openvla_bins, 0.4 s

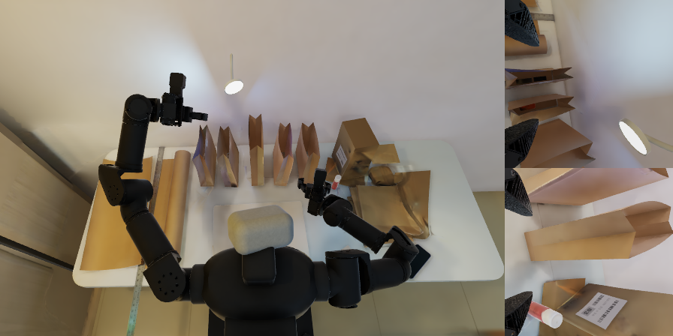R 295 58 1433, 16 -34 93, 98 17 -11, 92. L -238 -207 1189, 12 -11 99, 99 13 -10, 92. Camera 1434, -3 -51 -86

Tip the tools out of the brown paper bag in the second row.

141 143 185 166 125 118 255 128 128 128 128 128 128 255
